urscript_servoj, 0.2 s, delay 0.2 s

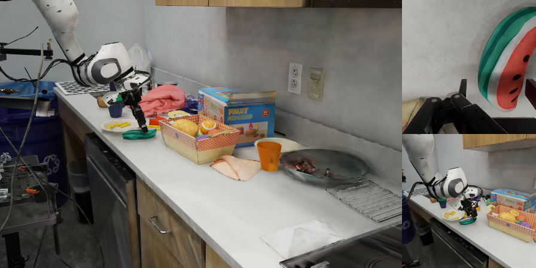R joints 27 18 -18 -134 -8 168 27, 583 78 41, 29 -7 -95, 15 99 -3, 71. Camera 104 -1396 508, 42 85 -30, 90 -44 0
servoj([0.4665, 0.3186, -0.3148, -2.3378, -0.1431, 2.9238, 0.4674])
rq_move(51)

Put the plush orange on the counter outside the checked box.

servoj([0.4788, 0.1248, -0.3633, -2.2373, -0.2033, 2.6140, 0.3600])
rq_move(29)
